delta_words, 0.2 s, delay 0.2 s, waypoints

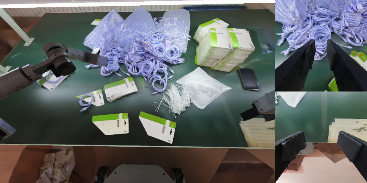R 436 416 136, -1 100 -2, 100 1 -2, 72. L -203 449 473, 22 76 61, 94 0 -33, 24. Camera 552, -2 86 52, 100 2 0

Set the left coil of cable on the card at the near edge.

R right 0 L right 1 away 1 tipaway 0 open 1
